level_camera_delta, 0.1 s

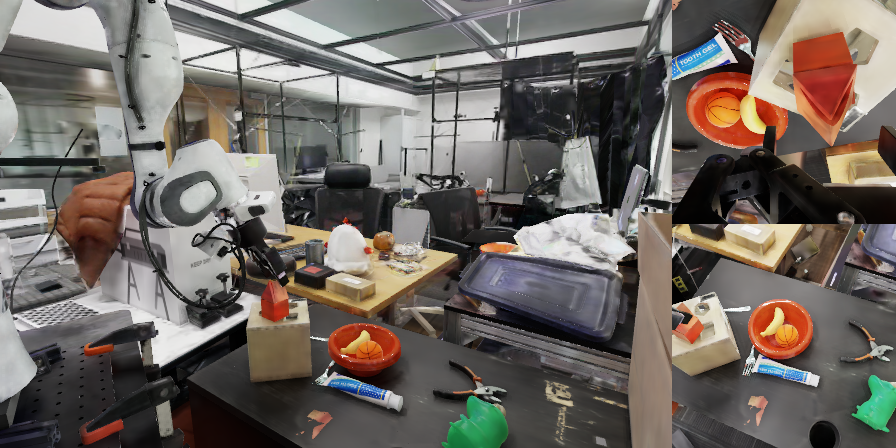R -144 292 783, 36 90 24, -59 2 81, 76. Camera 525, 0 21 98, 100 2 0

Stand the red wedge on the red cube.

R474442485499497504499
